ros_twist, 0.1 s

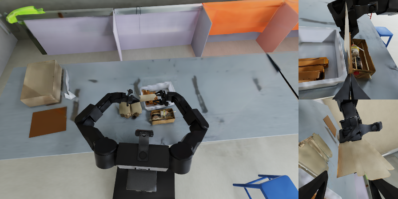R 500 -42 220, -13 99 0, 44 5 90, 60. L 469 82 214, 7 -94 -33, -98 -13 18, 0. Camera -170 -38 1333, 51 3 -86, 6 -100 1

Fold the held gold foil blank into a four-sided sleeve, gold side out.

right_twist: {linear: {x: -0.014, y: 0.001, z: -0.021}, angular: {x: 0.09, y: -0.69, z: -0.02}}
right_gripper: {position: 0.054}
left_twist: {linear: {x: 0.000, y: 0.000, z: 0.000}, angular: {x: 0.00, y: 0.00, z: 0.00}}
left_gripper: {position: 0.000}
